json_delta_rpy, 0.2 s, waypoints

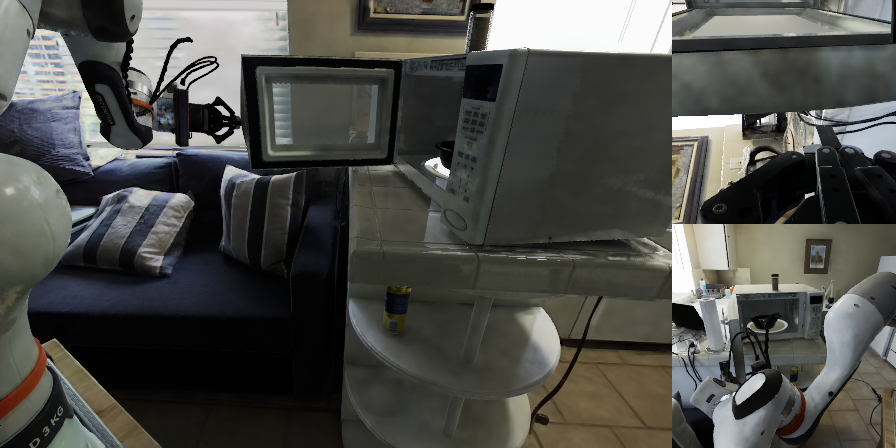R 664 383 716, 81 -57 -13, -10 8 -99, 0. Camera 22 -376 863, 75 51 -43, 58 -82 3

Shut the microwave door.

{"arm": {"position": {"x": 21.8, "y": -22.6, "z": -2.4}, "rotation": {"roll": -0.6, "pitch": 0.2, "yaw": 1.6}}}
